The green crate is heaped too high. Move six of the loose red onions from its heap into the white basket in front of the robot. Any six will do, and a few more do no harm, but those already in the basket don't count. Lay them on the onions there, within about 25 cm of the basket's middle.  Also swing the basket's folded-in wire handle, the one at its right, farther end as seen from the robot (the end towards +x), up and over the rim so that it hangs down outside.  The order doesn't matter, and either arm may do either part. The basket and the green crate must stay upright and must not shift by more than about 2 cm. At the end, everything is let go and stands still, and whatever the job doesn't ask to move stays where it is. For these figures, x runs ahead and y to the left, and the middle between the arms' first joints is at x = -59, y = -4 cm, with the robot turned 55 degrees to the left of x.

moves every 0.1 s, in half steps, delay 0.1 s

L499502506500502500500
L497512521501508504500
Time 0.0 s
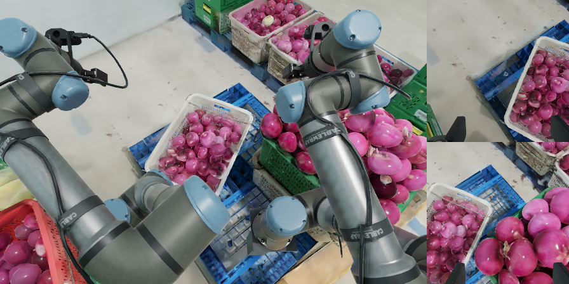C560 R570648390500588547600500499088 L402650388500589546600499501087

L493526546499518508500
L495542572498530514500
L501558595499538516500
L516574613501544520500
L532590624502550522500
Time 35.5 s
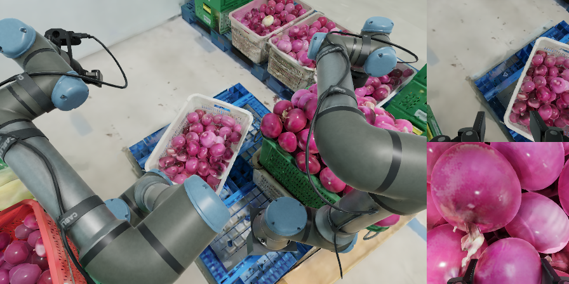C560 R622693394502598483557513581063 L402650388501589546600498501050

R508478511
R508474511
R506472509
R503466506
R502466502
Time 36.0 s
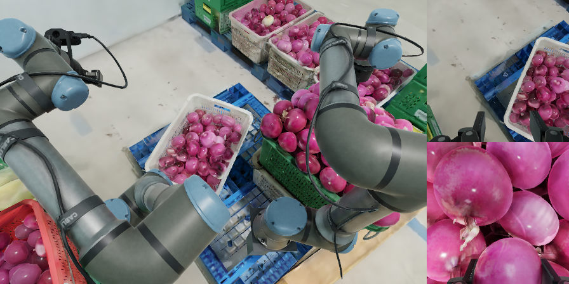C560 R624687396502598483557513581063 L402650388501589546600498501050

R500466500
R500464500
R500464500
R500464500
R500464500
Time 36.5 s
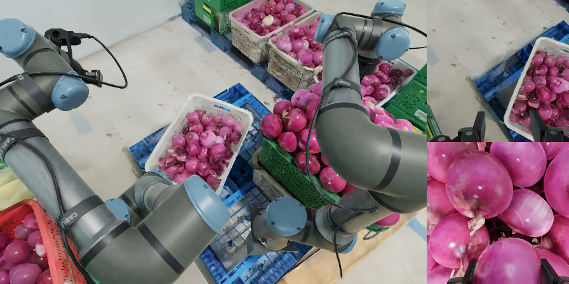C560 R624680396502598482557514581063 L402650388501589546600498501050

R500462502
R500462502
R500464502
R500478500
R500490500
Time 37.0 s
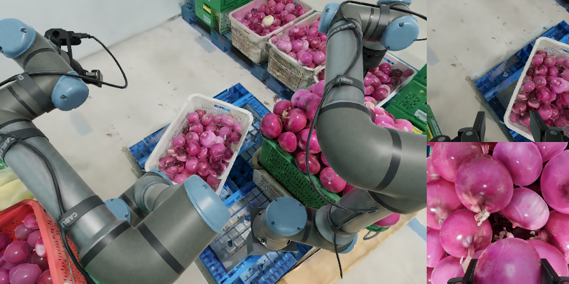C560 R624673396502598483557513581063 L402650388501589546600498501050

hold
hold
R480506538504500501490
R426524631513500506490
R344548738524498512490
R370540687518498509490
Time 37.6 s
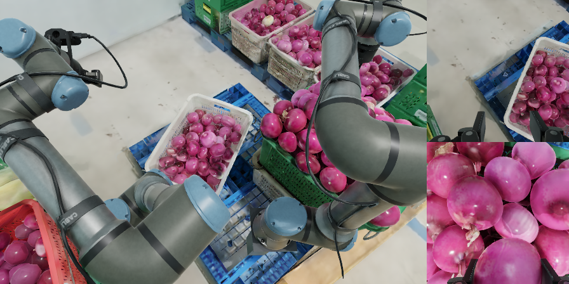C560 R616675410500599487557510582063 L402650388501589546600498501050

R332548689518496511490
R316548677516496514490
R334542654516496514490
R400524581508498509490
R464508526
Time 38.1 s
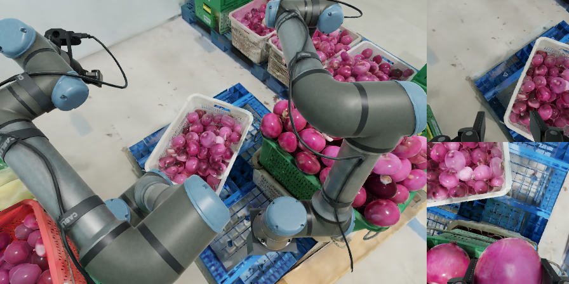C560 R580685449491600501554505584063 L402650388501589546600498501050

R471506523
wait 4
R491506506
R470526517502496500490
R435556535504490499490
R398590549504482499490
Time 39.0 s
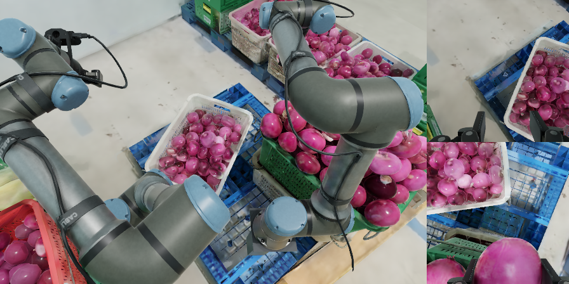C560 R573688454490599502552504585063 L402650388501589546600498501050

R365618556504476499490
R335644555504472499490
R309664545506468499490
R286680528506464499490
R270692504508462499490
